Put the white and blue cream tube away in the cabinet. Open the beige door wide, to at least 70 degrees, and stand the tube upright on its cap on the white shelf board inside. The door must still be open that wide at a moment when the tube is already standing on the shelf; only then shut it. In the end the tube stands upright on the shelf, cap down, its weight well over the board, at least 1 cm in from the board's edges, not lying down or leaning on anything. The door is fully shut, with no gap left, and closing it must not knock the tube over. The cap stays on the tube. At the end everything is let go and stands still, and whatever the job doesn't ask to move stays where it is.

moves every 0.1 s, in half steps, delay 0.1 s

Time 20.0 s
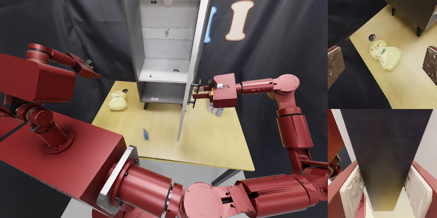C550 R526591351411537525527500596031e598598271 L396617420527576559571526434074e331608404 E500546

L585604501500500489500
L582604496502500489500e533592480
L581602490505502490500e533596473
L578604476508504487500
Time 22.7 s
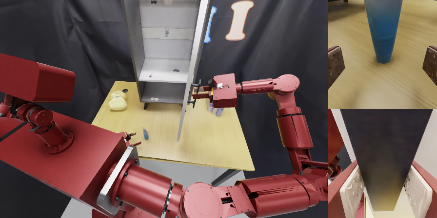C550 R526591351411537525527500596031e598598271 L452708361580534549553500415074e330677357 E500546

L544518522
L553522530
L550518527
L543514525
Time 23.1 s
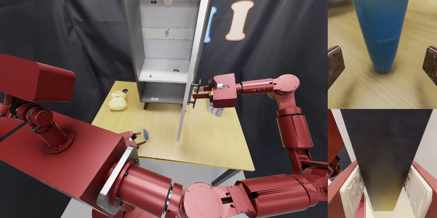C550 R526591351411537525527500596030e598598271 L461712366580534549552500415074e337677359 E500546

L533512520
L526510514
L513504506498500501493
L504500501498500501493
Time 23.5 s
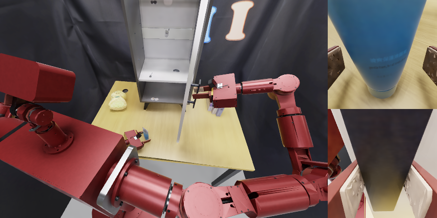C550 R526591351411537525527500596030e598598271 L467715369580534549553500415072e343676359 E500546

L500500500500500500485
L500500500500500500485
L500500500500500500485
L500500500500500500485
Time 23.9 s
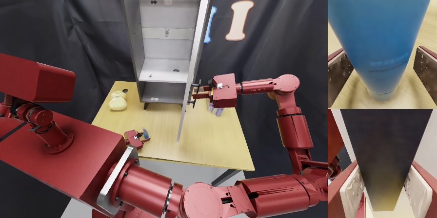C550 R526591351411537525527500596030e598598271 L467715370580535549553499415053e343676360 E500546

L500500500500500500485
L500500500500500500485
L500500500500500500485
L502500499500500500493
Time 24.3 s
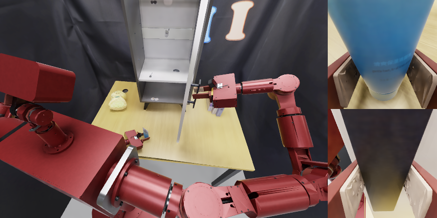C550 R526591351411537525527500596030e598598271 L467715370580535549553499415038e343676360 E500546

L502500499500500500493
L500500500500500500493
hold
hold
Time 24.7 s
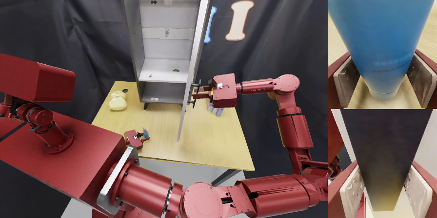C550 R526591351411537525527500596030e598598271 L467715370580535549553499415038e343676360 E500546

hold
L500480500
L500460500
L501430508
L501408515500496500490
L503392537499490498490
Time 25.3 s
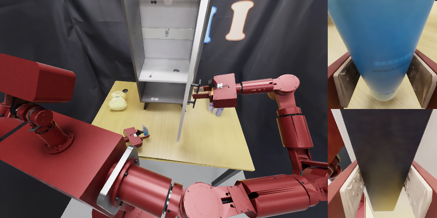C550 R526591351411537525527500596030e598598271 L467704370579535550553500415038e344674362 E500546

L505388556499488498490
L506386564500488500490
L506388564500486500490
L509388565501486497490
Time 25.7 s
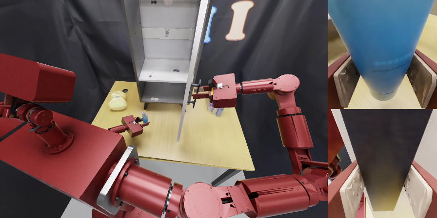C550 R526591351411537525527500596030e598598271 L468681382574536556561500420038e349668370 E500546

L508392563499486498490
L507386566500486500490
L506384564502488499490
L506386564501486497490
